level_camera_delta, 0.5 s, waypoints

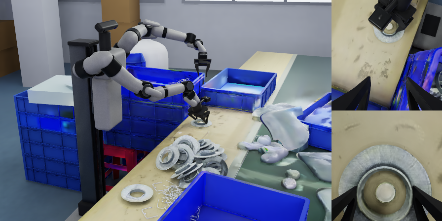R 207 795 2010, 30 89 33, 75 0 -66, 69. L 220 563 2165, -3 88 -47, -100 0 7, 44. Camera 801, 0 34 94, 100 0 0

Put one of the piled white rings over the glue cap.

R500501500500501500520 L500500500500500500501
